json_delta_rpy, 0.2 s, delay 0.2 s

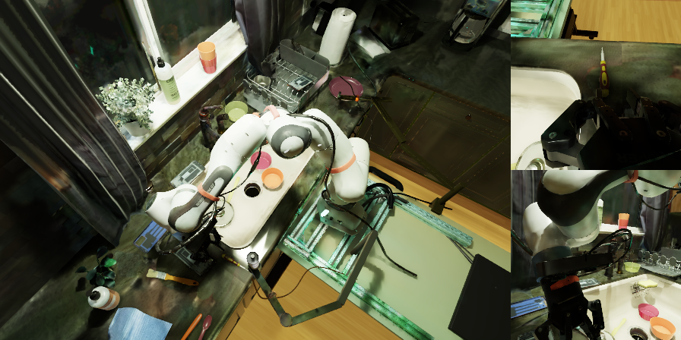R 500 -240 47, -13 64 -76, 99 14 -5, 45. Camera 652 64 1182, -41 -32 -85, -62 79 0

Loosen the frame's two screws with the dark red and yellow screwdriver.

{"arm": {"position": {"x": -4.9, "y": 8.5, "z": -0.9}, "rotation": {"roll": 3.9, "pitch": 0.2, "yaw": 0.3}, "grip": 0.52}}
